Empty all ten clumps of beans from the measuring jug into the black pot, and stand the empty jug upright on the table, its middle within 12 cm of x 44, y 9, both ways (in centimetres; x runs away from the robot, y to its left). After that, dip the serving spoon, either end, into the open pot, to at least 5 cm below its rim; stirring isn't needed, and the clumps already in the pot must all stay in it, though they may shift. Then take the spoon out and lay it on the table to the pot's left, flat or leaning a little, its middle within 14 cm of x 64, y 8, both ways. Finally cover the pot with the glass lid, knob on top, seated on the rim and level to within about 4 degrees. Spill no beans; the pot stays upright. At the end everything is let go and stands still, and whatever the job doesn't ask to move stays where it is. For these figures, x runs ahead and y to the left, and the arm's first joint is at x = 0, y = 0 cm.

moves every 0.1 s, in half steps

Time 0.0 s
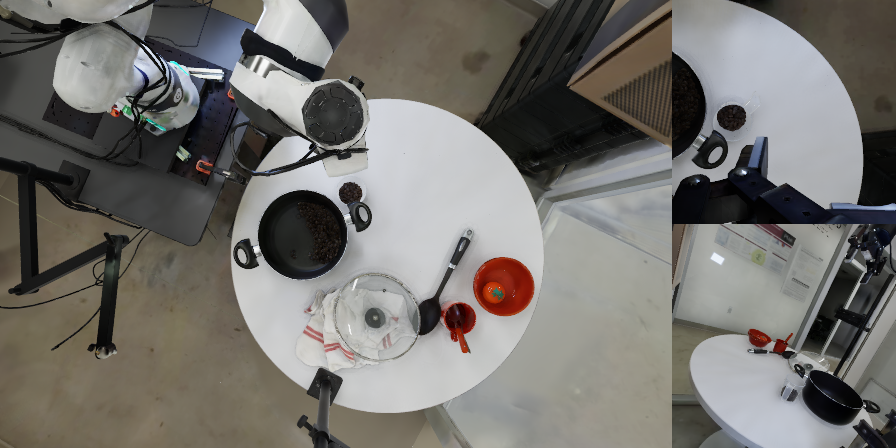C587 R500714309501596527552476582088e393621339

R501516502495488504462
R500532504491476509462
R502558508484458514464
R504578514478444519475
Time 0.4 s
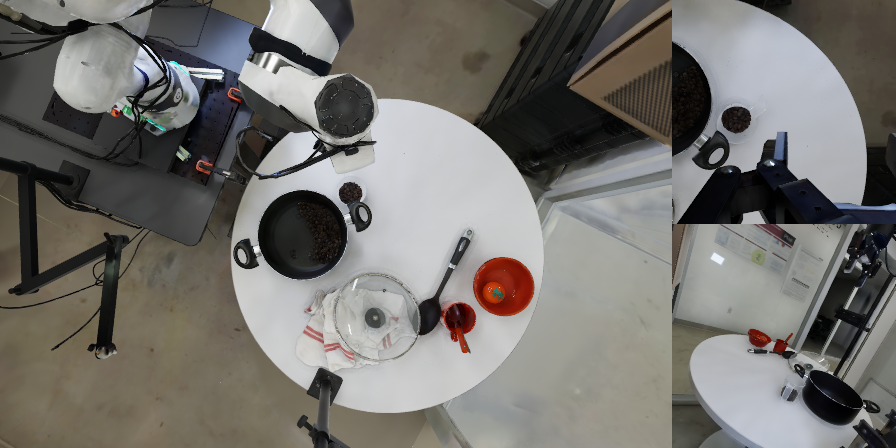C587 R499719310495597523543481588060e396621339

R509592514474432521485
R513598514473426522495
R514602511474422524500
R516602510472422524500
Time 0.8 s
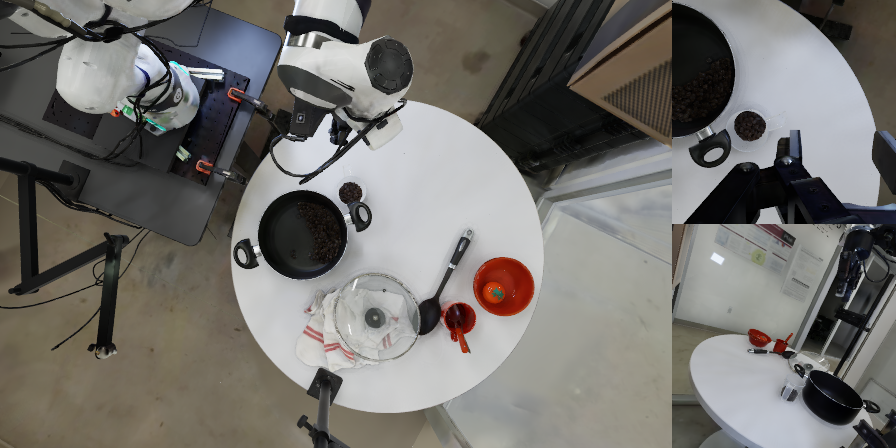C587 R499733313478597505510498599050e407622337

R517602508472422524500
R518600509474422524500
R518598509474422524500
R516596510474422524500
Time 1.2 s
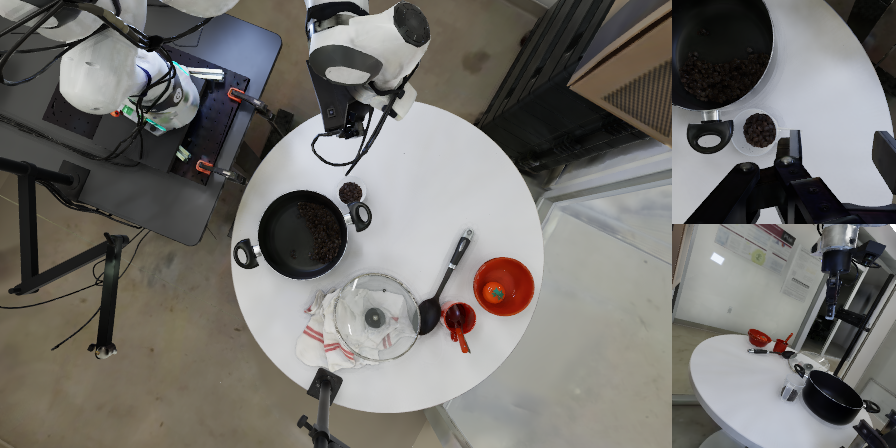C587 R500749315468593480471511595050e419624337

R514596511474422524500
R515598513474422524500
R515598513475424523500
R516598515476424525500
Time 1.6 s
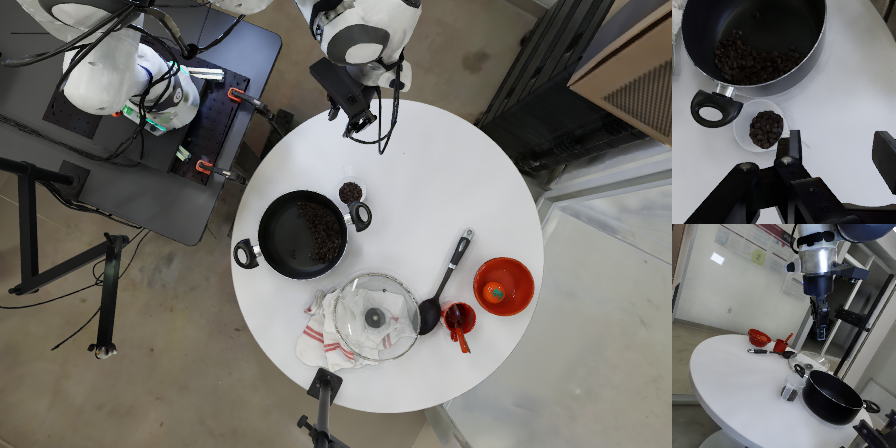C587 R501763317470584455435517574050e431629338

R516598515476424525500
R516598515474424525500
R517600516474424525500
R517600518474424524500
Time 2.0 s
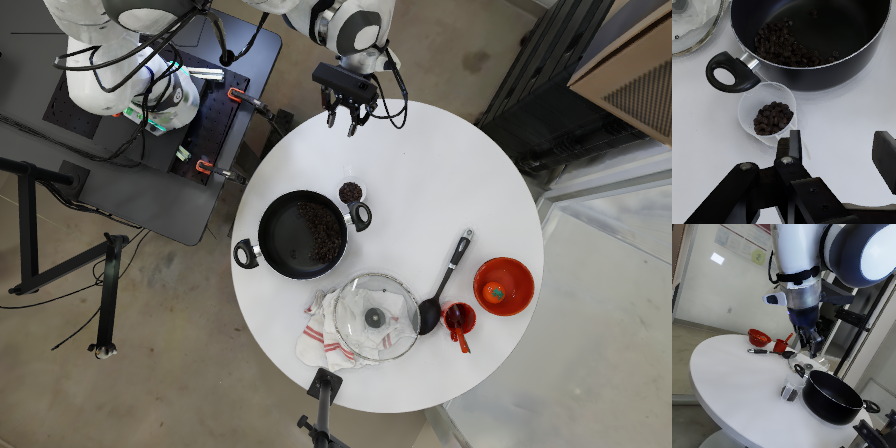C587 R502776318480574436412515546050e442635340

R517604516475426523500
R518606514474428521500
R517608503478436519500
R516610492479444517500
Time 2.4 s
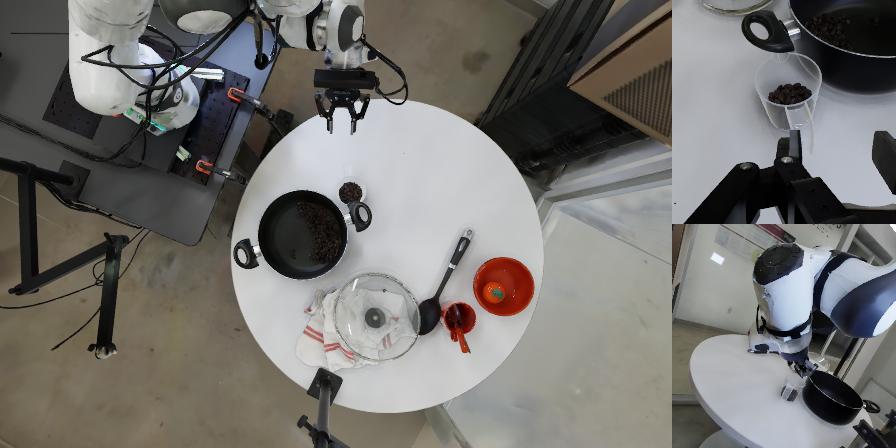C587 R503793320501563422400506504050e454645345

R519604484484458512500
R522596481486466509500
R523574483491478504500
R523554487494484501500
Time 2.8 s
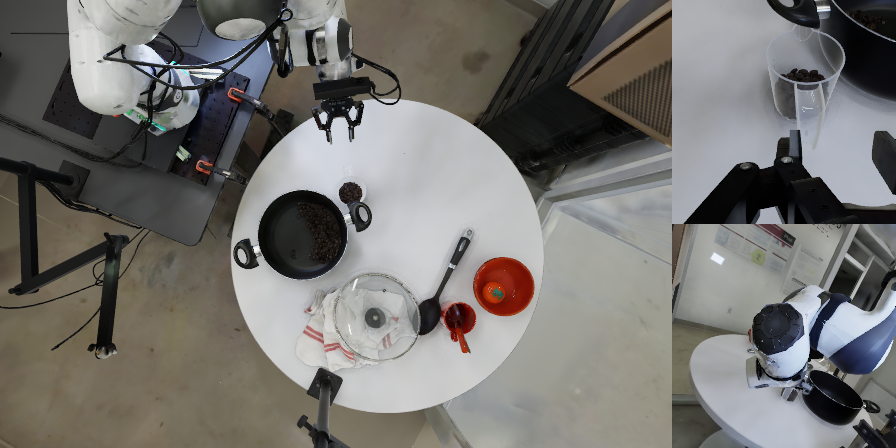C587 R503806318510558419401499486050e463655348

R522530494497490499500
R521512499498494496500
R518502500
R516498501
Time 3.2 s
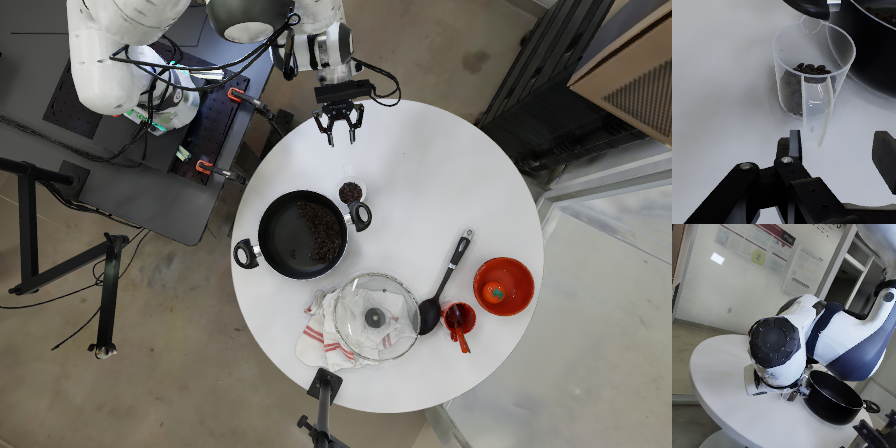C587 R504809317512557419401498484050e465659348

R513498500
R513498500
R509500500
R505500502
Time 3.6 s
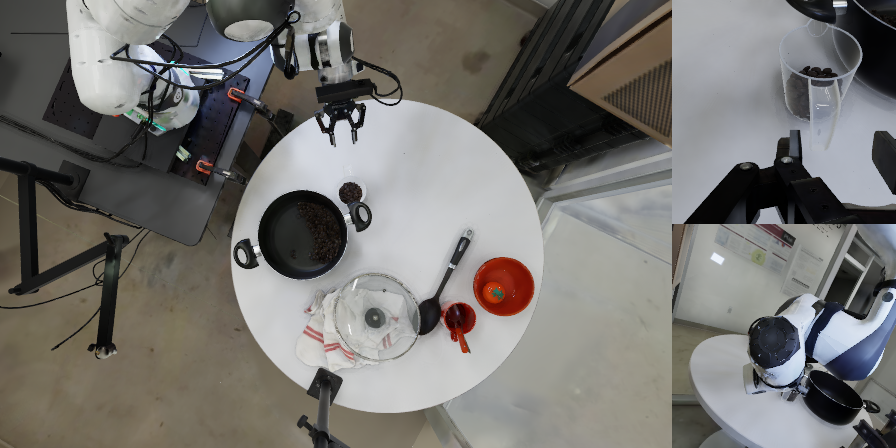C587 R506809317513557419401499483050e465659349

hold
hold
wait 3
R501510488
R502518477
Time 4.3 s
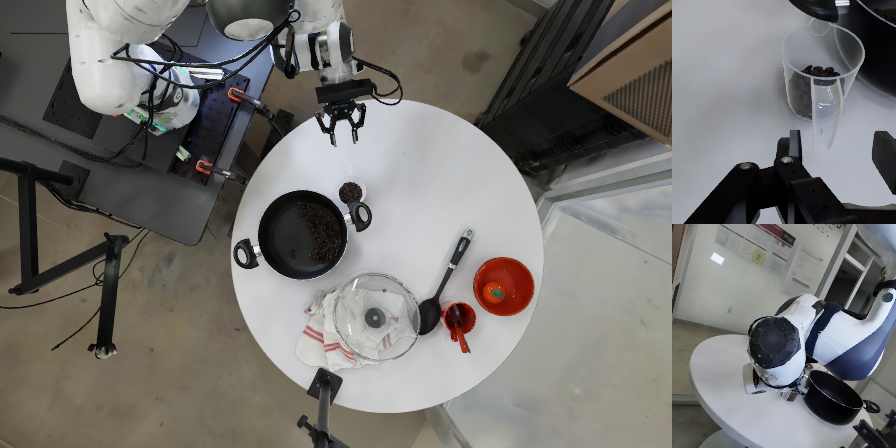C587 R506809317514557419401500483050e465659349

R504532458
R505544445
R507548439
R508550441
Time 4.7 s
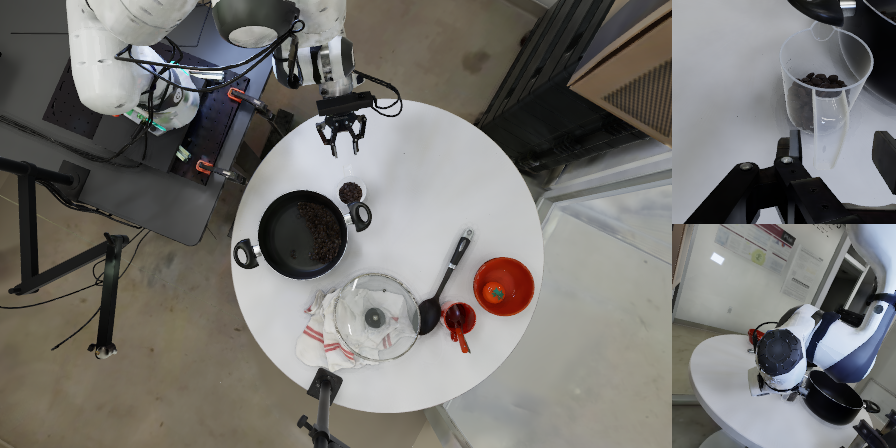C587 R507813309515556419402500482050e467662348

R507546450
R505538460
R505530473
R505522482
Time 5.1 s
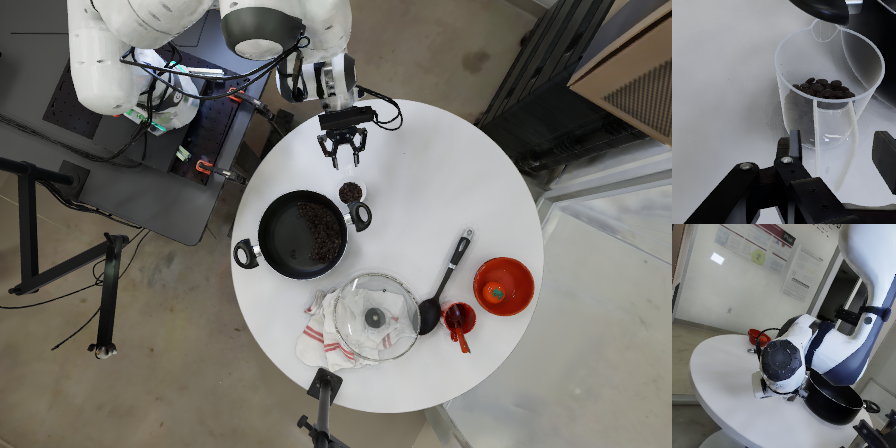C587 R507818303514556419402499482050e470667345

R504514489
R502510495
R501506497503504501460
R499506498503504501460
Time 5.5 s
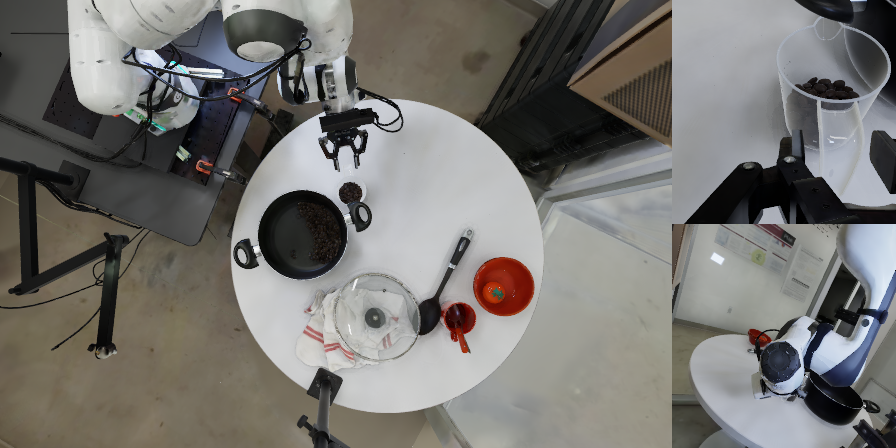C587 R508819302514556419402500482042e470668345

R499506498503504501460
R496506497503504501463
R496506497503502501473
R496504500503502501476
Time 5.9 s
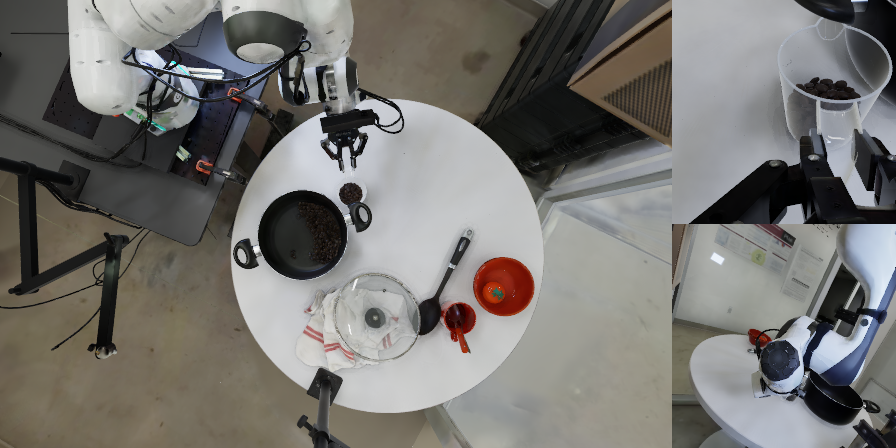C587 R508819302514556419401500483024e470668344

R495504503503502501476
R495504503503502501476
R495504503
R495504503
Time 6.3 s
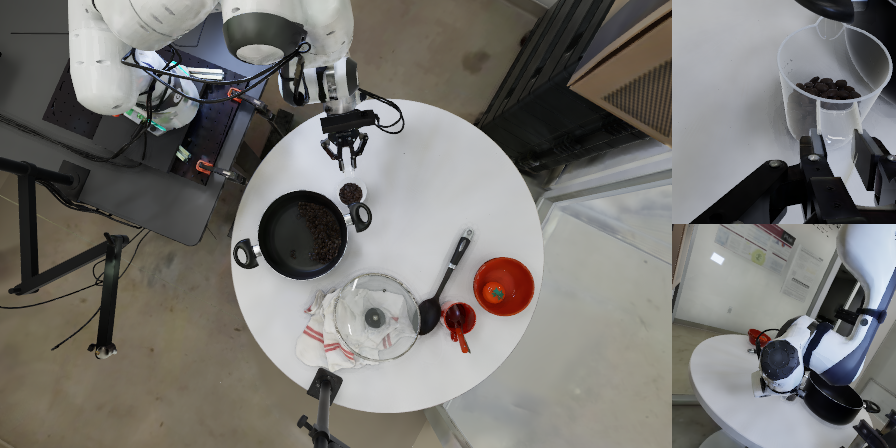C587 R509819302514557419401500483024e470668344

R495504503
R495504503
R499504512
R502502523
R508500540
R516496557
R517472563
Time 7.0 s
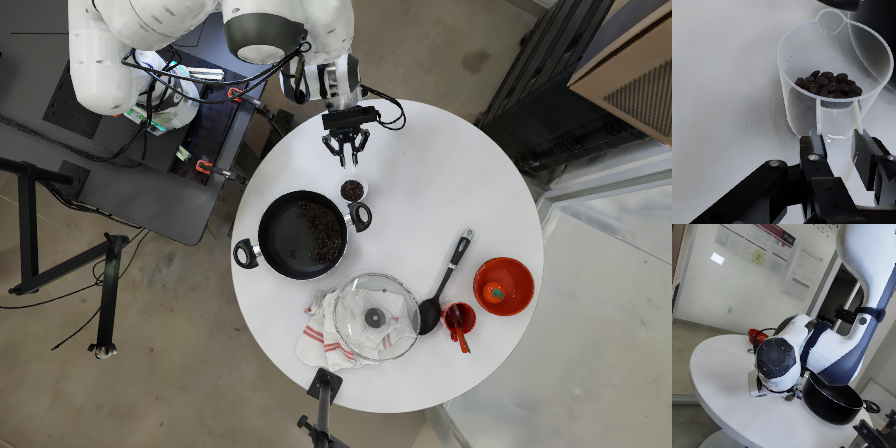C587 R510820306514558420401501484024e470667344

R515448559
R511404548
R508360536493498503490
R502330528492498502490
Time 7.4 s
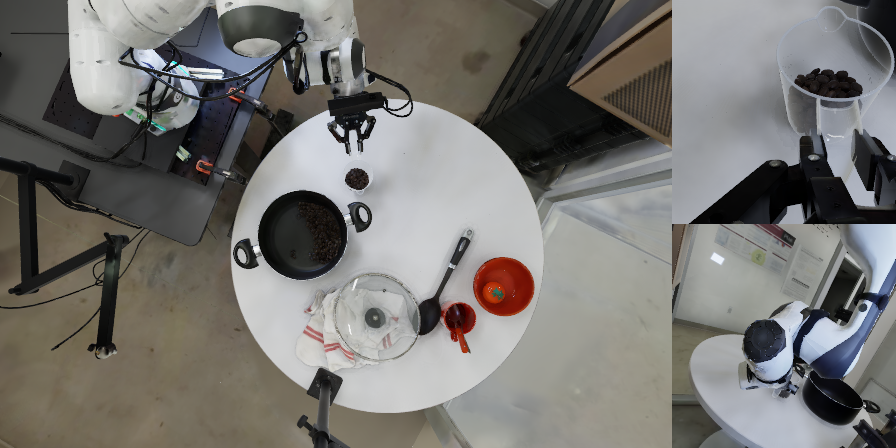C587 R514813313513560421401501485024e467662345

R493316523492498502490
R484340517493498503490
R476370514493498503490
R472412507493498503490
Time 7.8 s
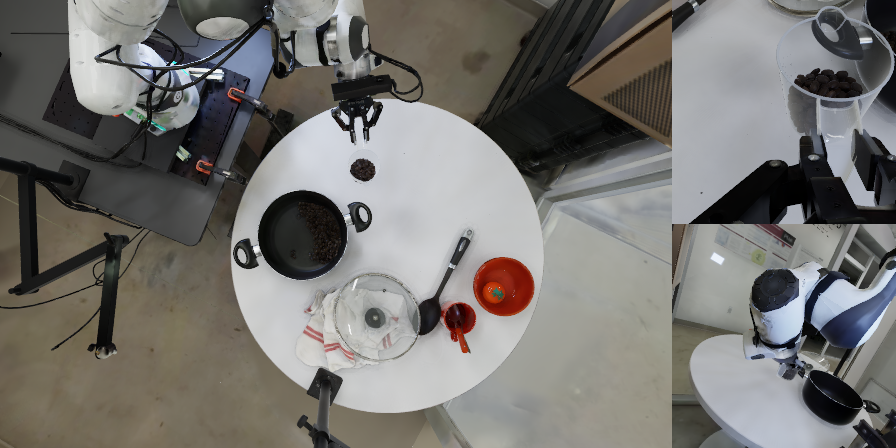C587 R516794316514560421401502484024e458649345

R472444502493498503490
R474464501493500503490
R479472501493500503490
R481472502493500503490
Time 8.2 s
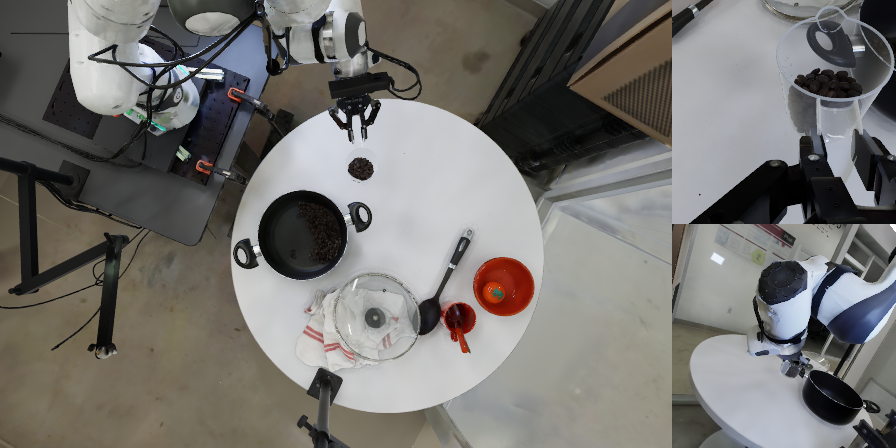C587 R514792316514560421401501484024e456647345

R484472503493500503490
R486474504495500503490
R491478504
R496484502
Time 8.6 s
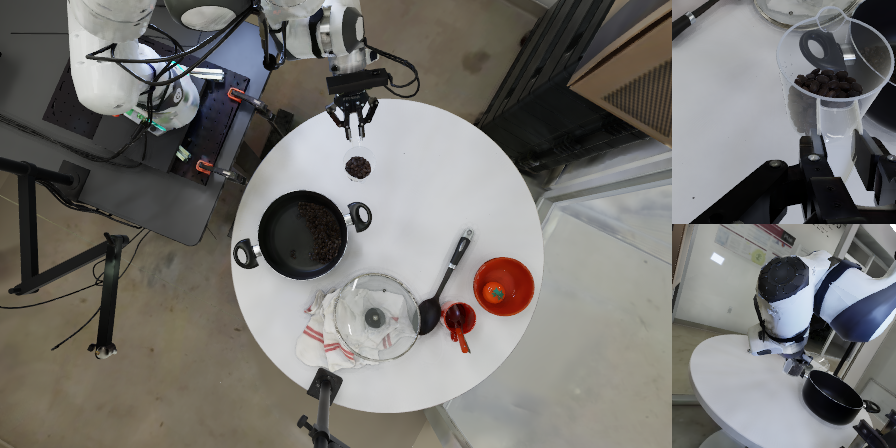C587 R512790316513558420401500484024e454645346

R499492498
hold
R501504497
R501506497
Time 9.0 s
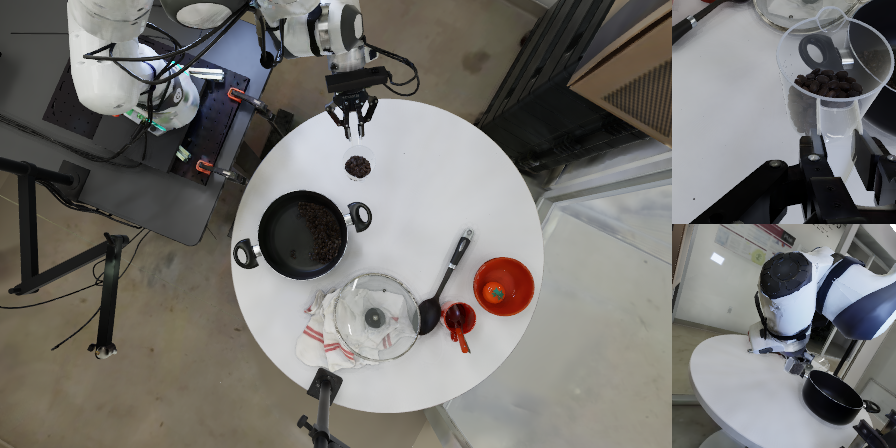C587 R512788316513558419401500484024e453644346

R501506497
R501506497
R501506497
R501506497
R501506497
R502506499
R502506499
R502506499
R503506501
R503504501
R505504502
R505502502
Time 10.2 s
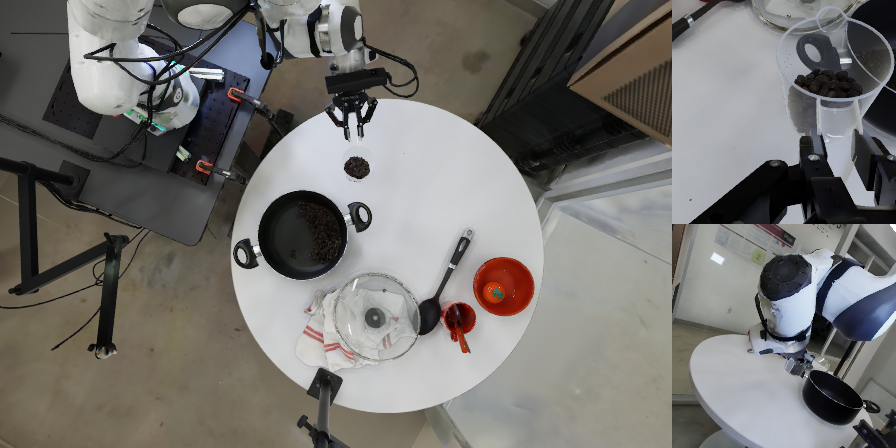C587 R512788316513558419401499484024e454645346

R505502502
R503502501
hold
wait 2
R492492493510508498490
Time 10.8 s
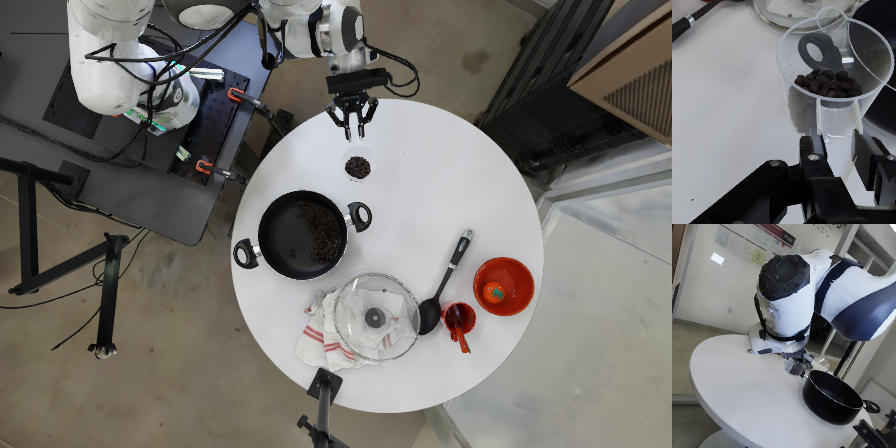C587 R512789316512558419401500484024e454645346

R483482484521518497490
R472466469535532494490
R462448458545542492490
R452430450555550490490
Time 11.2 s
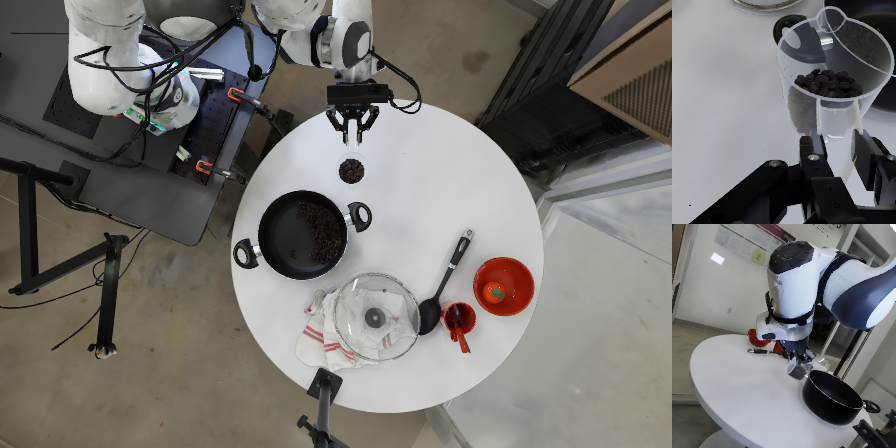C587 R510788312501571429400503502024e450641340

R442420448558552488490
R439420445560552487490
R437424446561552484490
R447436439560548478490
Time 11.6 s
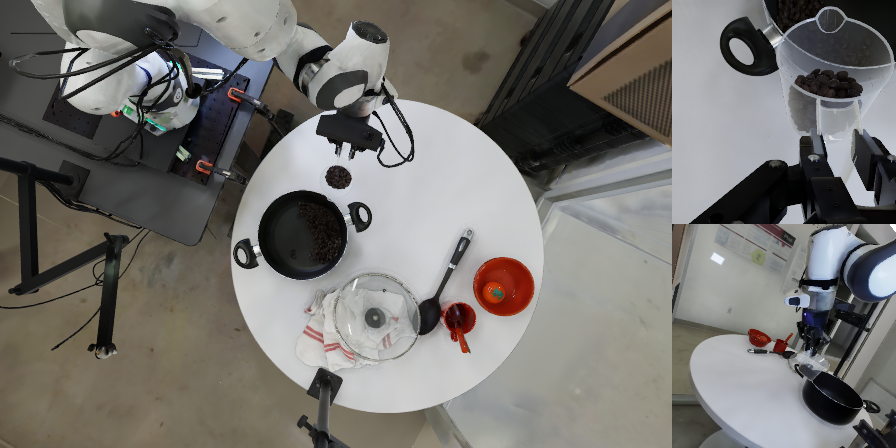C587 R505780304489588453405504530024e438632332

R456448435559544474490
R468460422558542468490
R477470414558540464490
R479480417554532464490
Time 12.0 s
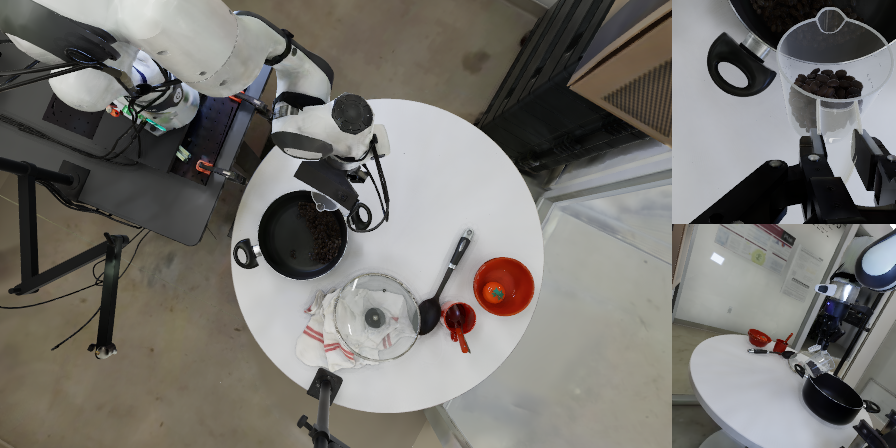C587 R502774292495599486416503554024e427628326

R480486443538520473490
R480490452537516471490
R475496465540510468490
R469498464546506461490
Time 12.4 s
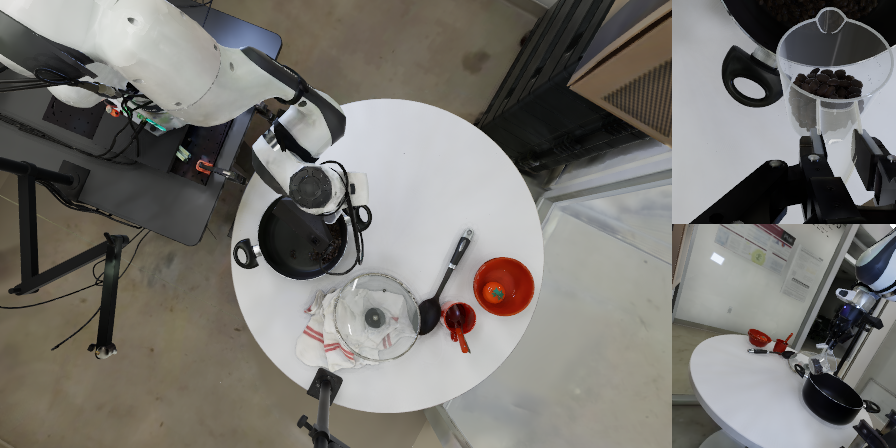C587 R499773279514598511426503567024e423628320

R458504458547500460490
R453510458547496460490
R461514461546494461490
R470518465546494461490
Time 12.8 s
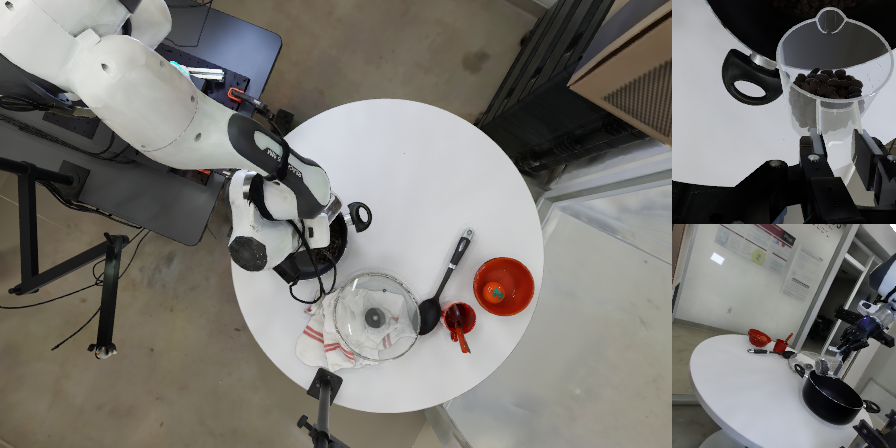C587 R490774271531591529427503569024e420629314

R477520469546494461490
R478522468545494459490
R480524467545496459490
R480524467545496459490
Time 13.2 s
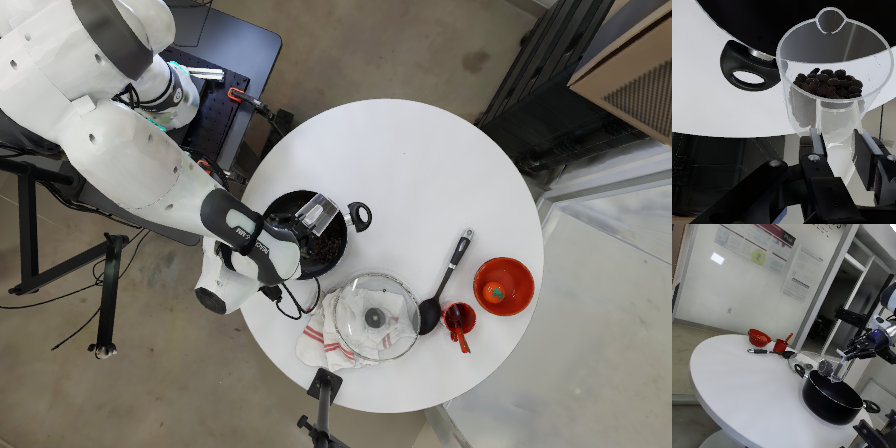C587 R484777265546575547427502569024e419634300

R480526467545496459490
R482526467547496458490
R485524469543496460490
R489524472540496463490e459606391
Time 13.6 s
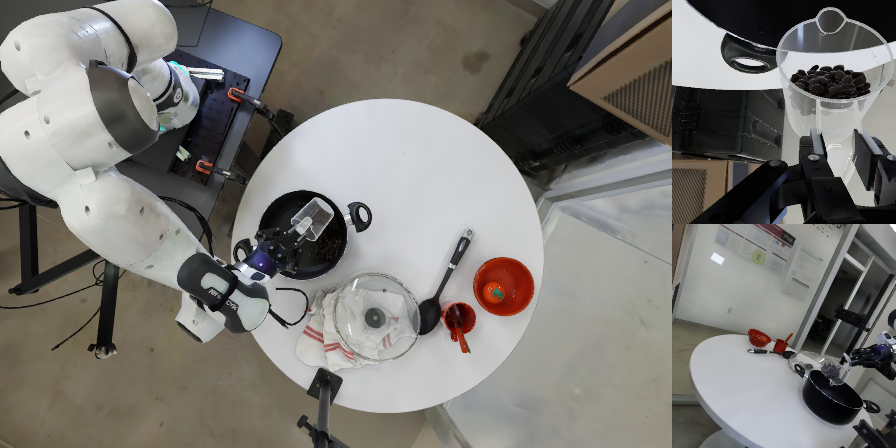C587 R478781258560552561428502570024e415647283

R496518482531496472490e460586415
R500510491523494478490
R504500505516492486490
R508490512509490491490
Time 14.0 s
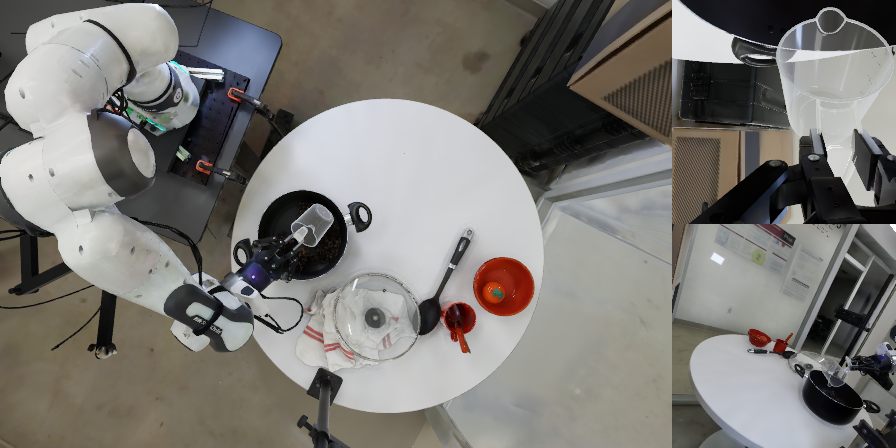C587 R477784254566540563430502572024e411657273

R509486518506490495490
R505484520505488497490
R501486521505490497490
R499488521506490499490
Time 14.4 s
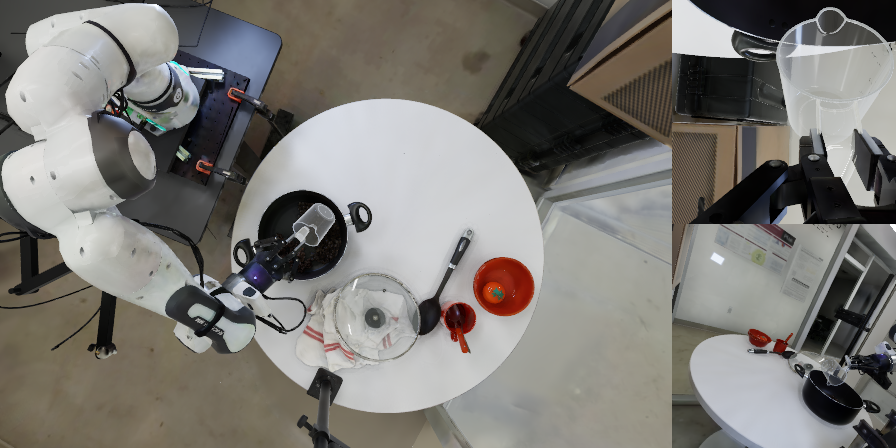C587 R478784255565538565429503570024e411658273

R499490516504492500490
R501494511
R500496504
hold
